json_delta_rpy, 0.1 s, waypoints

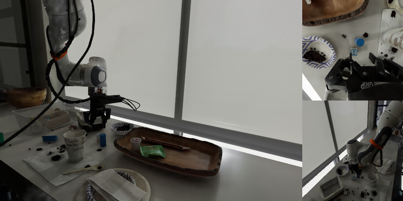R 543 163 82, -4 1 -100, -99 17 4, 64. Camera -5 -461 419, 84 49 -23, 51 -86 3

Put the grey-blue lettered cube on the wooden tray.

{"arm": {"position": {"x": 14.6, "y": 3.1, "z": -12.0}, "rotation": {"roll": -0.3, "pitch": -2.0, "yaw": -0.9}}}
